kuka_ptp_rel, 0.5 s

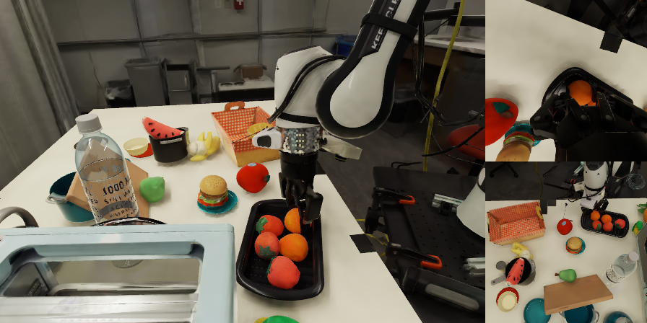R joints -6 13 16 -150 14 158 -36, 405 96 25, -8 14 -99, -54 83 16, 49. Camera 398 568 439, 23 -84 -50, -97 -25 -2

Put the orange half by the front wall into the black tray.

PTP_REL {A1 0.10, A2 0.04, A3 -0.09, A4 0.09, A5 0.00, A6 0.03, A7 -0.01}
GRIP(8.6)
